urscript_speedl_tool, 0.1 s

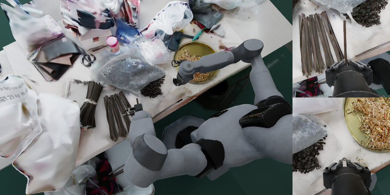R 220 1164 365, 0 100 0, 100 0 5, 13. L -35 1115 112, -4 99 11, 98 1 22, 8. Camera 1218, 0 97 23, 100 0 0

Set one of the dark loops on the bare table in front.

speedl(in_tool([0.008, 0.035, 0.143, 0.00, 0.01, -0.04]), a=5) # right
rq_move(255) # right
speedl(in_tool([0.161, 0.219, 0.032, -0.13, -0.09, 1.42]), a=5) # left
rq_move(255) # left
